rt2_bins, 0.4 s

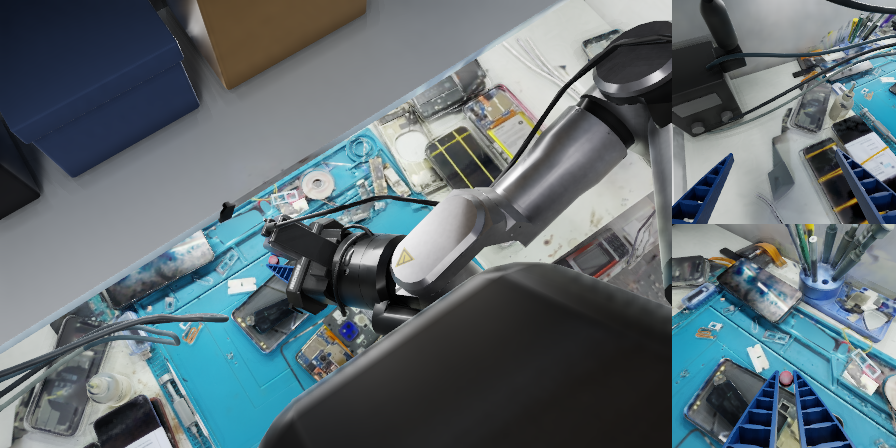R 348 -45 46, 60 45 -66, 61 -79 2, 14. L 249 409 155, 76 -33 -56, -40 -91 -1, 101. Camera 138 0 793, 27 -18 -95, -56 -83 0

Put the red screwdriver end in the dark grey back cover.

0 114 132 125 128 128 128 248 128 128 128 128 128 128 0
